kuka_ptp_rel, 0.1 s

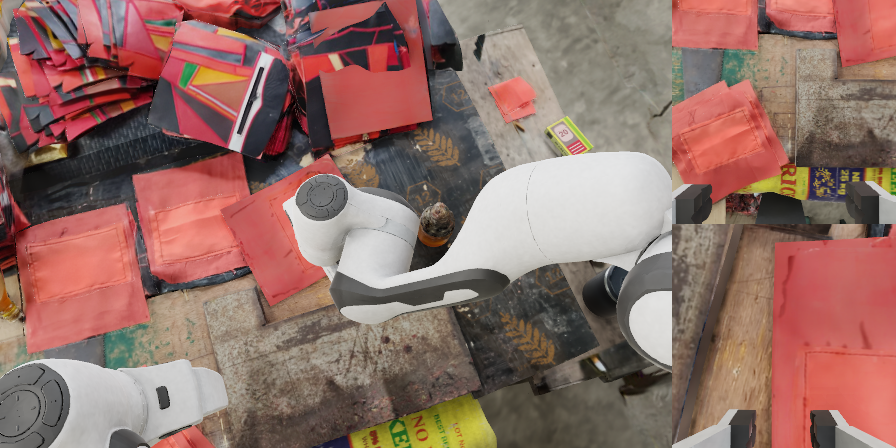R joints -12 46 42 -111 -46 138 -2, 529 8 54, -1 -1 -100, 97 24 -1, 30. L joints 0 -39 0 -159 0 121 44, 327 283 302, 0 -1 -100, 3 -100 1, 78. Camera 252 76 987, 34 -11 -93, -29 -96 0

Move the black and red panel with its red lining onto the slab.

R: PTP_REL {A1 0.07, A2 0.03, A3 -0.08, A4 0.03, A5 0.04, A6 0.03, A7 -0.06}
R: GRIP(30.1)
L: GRIP(78.0)
